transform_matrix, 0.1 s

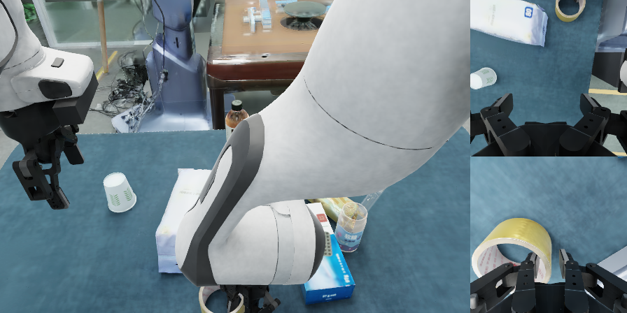R 256 9 42, -18 18 -97, -72 -70 0, 27. L 338 255 319, 3 -3 -100, -100 -5 -3, 85. Camera -41 11 676, 76 -1 -65, -5 -100 -3
right matrix: 0.674 -0.716 -0.183 0.256 -0.692 -0.698 0.185 0.009 -0.260 0.002 -0.966 0.042; gripper: 0.027
left matrix: 0.045 -0.999 0.028 0.338 -0.999 -0.046 -0.027 0.255 0.028 -0.026 -0.999 0.319; gripper: 0.085

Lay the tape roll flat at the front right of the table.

right matrix: 0.673 -0.716 -0.183 0.257 -0.692 -0.698 0.185 0.011 -0.260 0.002 -0.966 0.043; gripper: 0.000
